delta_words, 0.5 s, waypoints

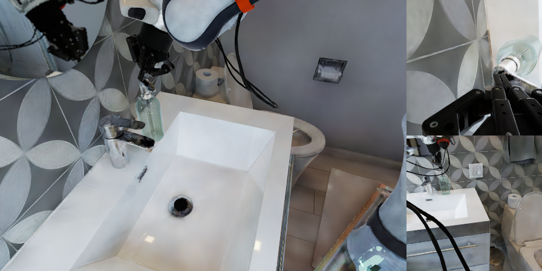R -152 314 588, -42 88 22, 77 48 -42, 0. Camera 644, 0 66 75, 100 0 0

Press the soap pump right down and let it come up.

R right 7 up 38 away 10 tipnear 1 cw 2 close 1
